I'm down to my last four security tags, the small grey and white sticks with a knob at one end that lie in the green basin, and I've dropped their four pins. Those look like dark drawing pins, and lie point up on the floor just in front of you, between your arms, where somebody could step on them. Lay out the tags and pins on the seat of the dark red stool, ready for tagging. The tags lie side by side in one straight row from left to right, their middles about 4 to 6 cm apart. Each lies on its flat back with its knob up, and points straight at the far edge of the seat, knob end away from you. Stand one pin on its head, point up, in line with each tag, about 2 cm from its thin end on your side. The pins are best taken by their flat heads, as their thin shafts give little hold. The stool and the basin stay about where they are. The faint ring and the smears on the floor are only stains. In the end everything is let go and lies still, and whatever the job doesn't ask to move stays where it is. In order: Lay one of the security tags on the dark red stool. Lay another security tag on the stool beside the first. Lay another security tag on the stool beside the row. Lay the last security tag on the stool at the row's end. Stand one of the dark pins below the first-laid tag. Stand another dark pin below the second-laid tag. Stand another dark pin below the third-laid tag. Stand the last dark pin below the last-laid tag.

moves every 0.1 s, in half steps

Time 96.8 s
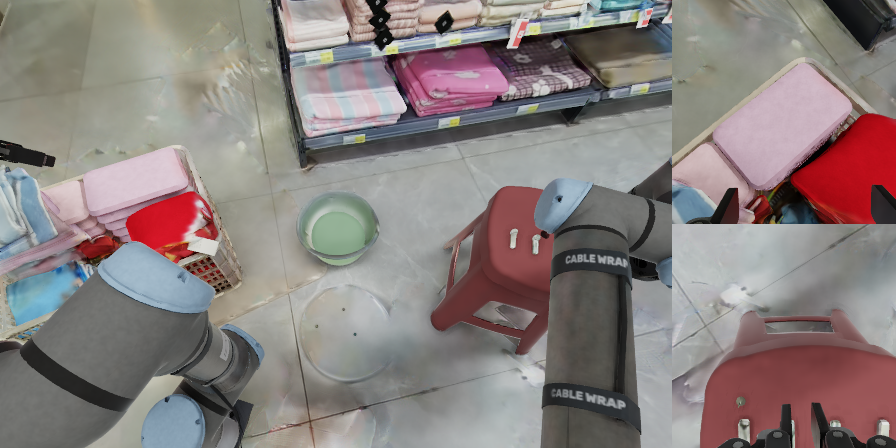C561 R620670322500600500405500530017 L350645369514588546596499472087

R385410490
R418436492
R447460494
R470478497
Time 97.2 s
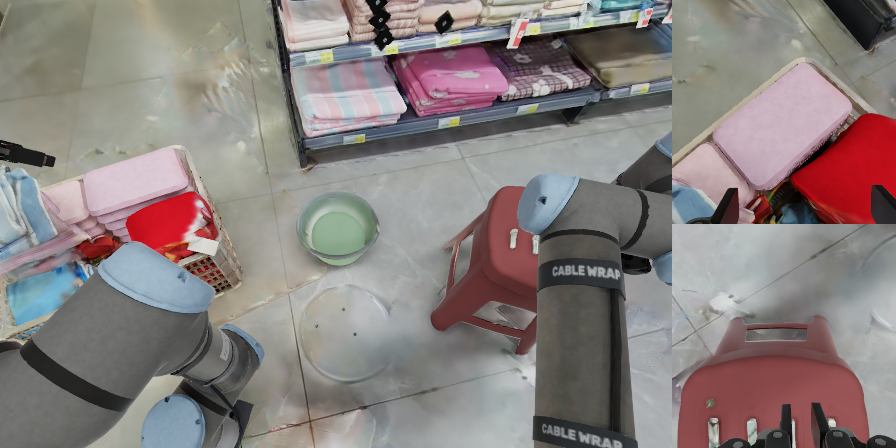C561 R609662321500600500405500530017 L350645369514588546596499472087

R485488499
R492494500
R496496501
hold
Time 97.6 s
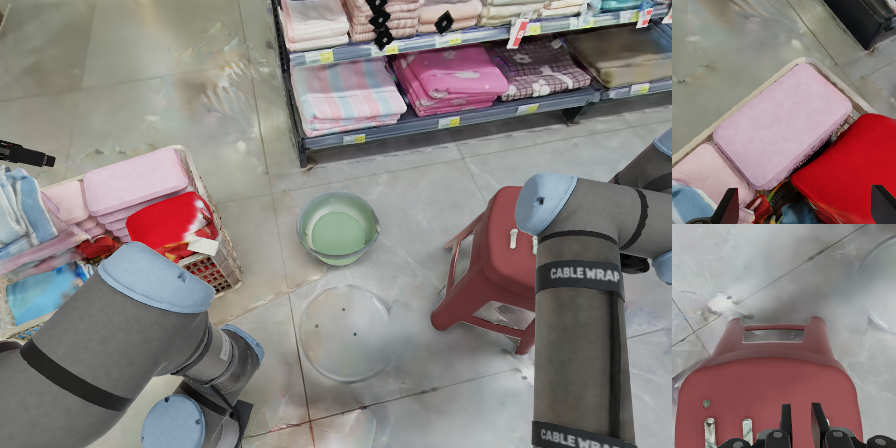C561 R608661321500600500405500530017 L350645369514588546596499472087

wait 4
R490514509
R454546531
R399594562
R331652586
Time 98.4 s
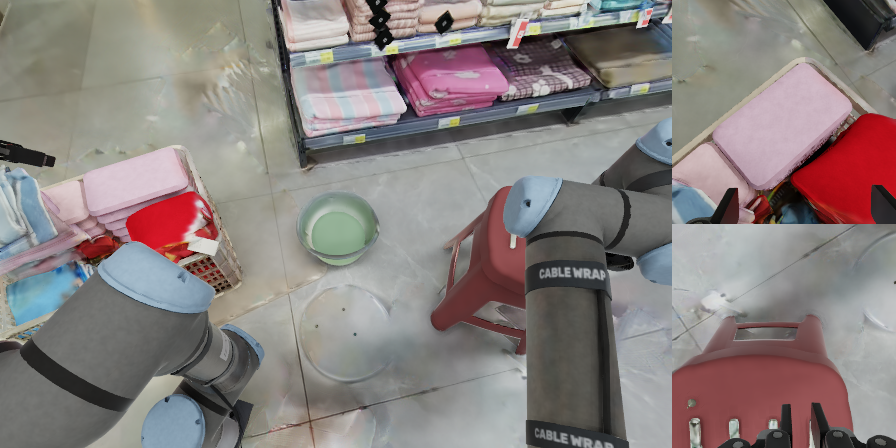C561 R603665325500600500405500530017 L350645369514588546596499472087

R349636574
R295674574
R341634549
R287674537
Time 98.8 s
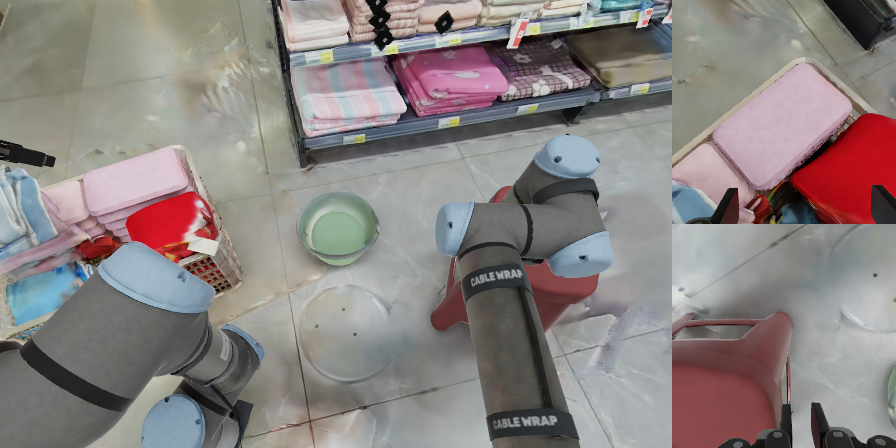C561 R582683334500600500405499530017 L350645369514588546596499472087

R335636522
R283676501
R332638492
R288672463
